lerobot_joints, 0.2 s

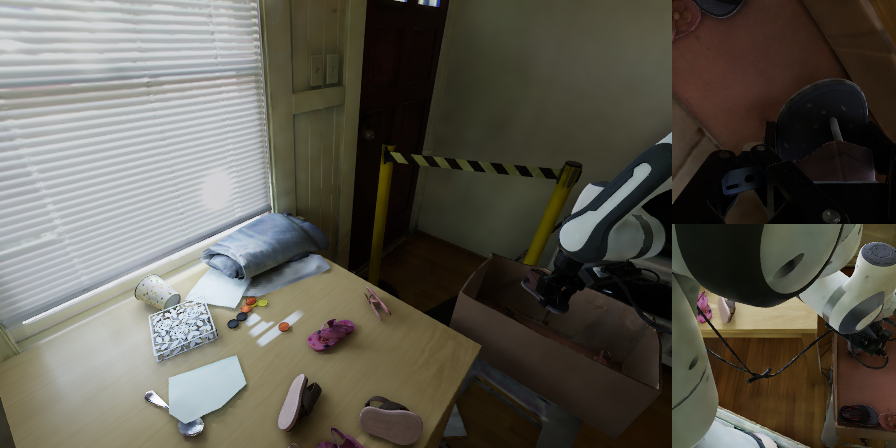R joints -6 21 -11 -145 11 165 -8, 422 -150 135, -2 -1 -100, 30 95 -2, 66. Camera 176 702 754, 73 -45 -52, -51 -86 3
{"j1.pos": -6.5, "j2.pos": 20.9, "j3.pos": -10.7, "j4.pos": -144.8, "j5.pos": 10.7, "j6.pos": 165.2, "j7.pos": -8.1, "grip.pos": 74}

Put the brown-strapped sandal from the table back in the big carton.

{"j1.pos": -10.4, "j2.pos": 21.4, "j3.pos": -10.6, "j4.pos": -143.9, "j5.pos": 14.5, "j6.pos": 165.3, "j7.pos": -5.9, "grip.pos": 28}
